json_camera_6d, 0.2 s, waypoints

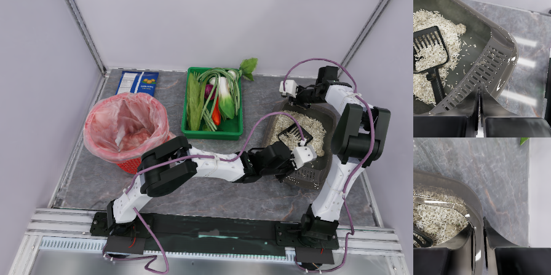R 350 -150 990, -53 -5 85, 19 -98 6, 10. L 297 107 817, 87 1 49, 26 84 -48, 0. Camera 848, 2 -52 -85
{"right": {"position": [0.350, -0.150, 0.990], "rotation": [-0.826, -0.192, -0.530, 0.187, -0.980, 0.063], "gripper": 0.010}, "left": {"position": [0.297, 0.107, 0.817], "rotation": [0.415, -0.547, -0.727, 0.261, 0.837, -0.481], "gripper": 0.000}}

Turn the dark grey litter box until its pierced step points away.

{"right": {"position": [0.351, -0.151, 0.988], "rotation": [-0.827, -0.195, -0.527, 0.194, -0.979, 0.057], "gripper": 0.003}, "left": {"position": [0.312, 0.098, 0.797], "rotation": [0.341, -0.562, -0.753, 0.272, 0.826, -0.493], "gripper": 0.000}}
